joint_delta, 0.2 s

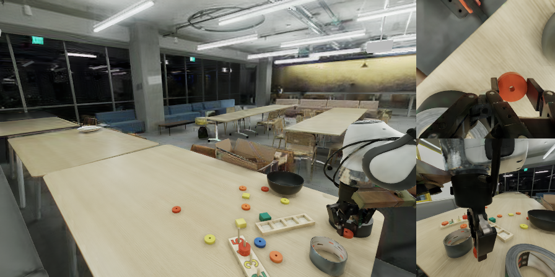R joints -8 -27 -21 -173 -19 147 32, 272 -121 57, -2 -1 -100, 68 74 -1, 36. Camera 195 557 500, 69 -68 -25, -71 -71 -2

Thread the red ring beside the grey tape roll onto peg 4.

R579466550556563416552465
